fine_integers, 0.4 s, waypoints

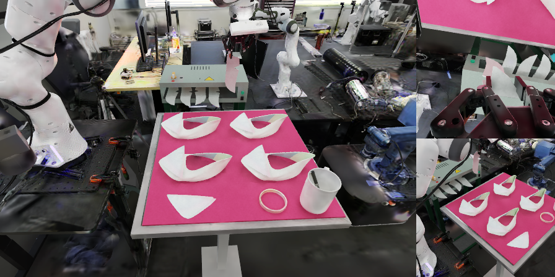R 684 304 295, 0 26 -97, -99 -16 -4, 42. Camera 531 -680 632, 2 78 -63, 100 -4 0
68351,30442,29550,-22407,18955,2509,4176

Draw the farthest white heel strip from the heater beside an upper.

65885,26446,29744,-20568,21682,2477,189
